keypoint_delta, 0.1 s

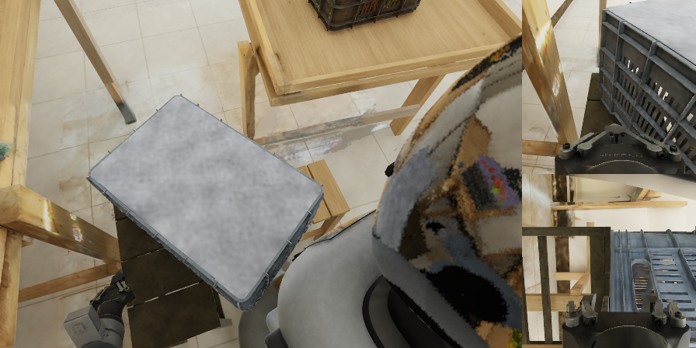R 118 1028 187, -97 0 -25, 0 -100 0, 64. L -357 786 109, -26 67 70, 94 -1 35, 0. Camera 1042, 0 90 44, 100 0 0

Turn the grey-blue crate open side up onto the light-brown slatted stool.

R500500503501505500500496500 L499501499499500500499500500
